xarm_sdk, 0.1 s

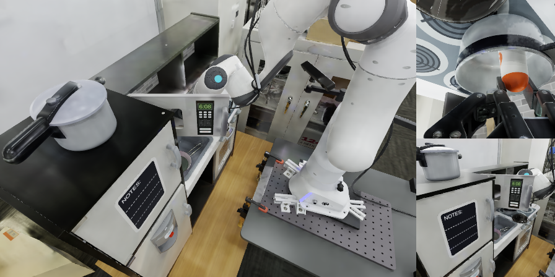R 565 -107 80, 45 -42 -78, 69 72 1, 28. Camera 181 531 691, 30 -59 -75, -89 -46 0
arm.set_servo_cartesian([565.1, -107.1, 80.1, 179.2, 38.3, 135.5])
arm.set_gripper_position(266)

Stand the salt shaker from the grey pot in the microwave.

arm.set_servo_cartesian([549.7, -111.6, 120.0, 179.8, 39.2, 139.3])
arm.set_gripper_position(0)
